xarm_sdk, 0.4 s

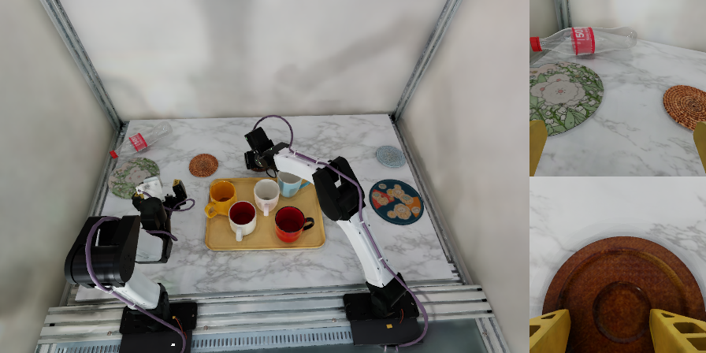R 526 17 21, 62 14 -77, 20 -98 -2, 51. L 363 333 104, 96 20 -21, 22 -97 10, 93. Camera -166 36 897, 57 -4 -82, -5 -100 1
right.set_servo_cartesian([526.5, 17.3, 21.0, -178.6, -39.2, 10.9])
right.set_gripper_position(466)
left.set_servo_cartesian([363.4, 332.6, 103.5, 155.0, -76.4, 37.4])
left.set_gripper_position(850)

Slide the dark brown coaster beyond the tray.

right.set_servo_cartesian([525.7, 17.3, 42.2, -178.6, -39.0, 11.0])
right.set_gripper_position(464)
left.set_servo_cartesian([363.5, 332.7, 103.6, 154.9, -76.5, 37.5])
